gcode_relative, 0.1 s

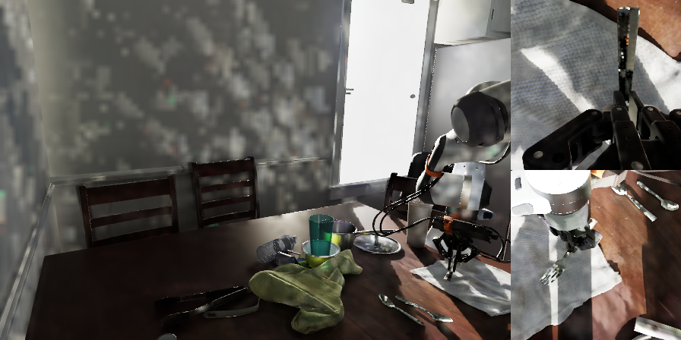R 586 272 58, -2 1 -100, 3 100 1, 10. Camera -574 190 586, 78 59 -22, 60 -80 2

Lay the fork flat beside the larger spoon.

G91 G1 X-8.6 Y1.2 Z-0.1 A0.0 B0.0 C4.1 S0.1
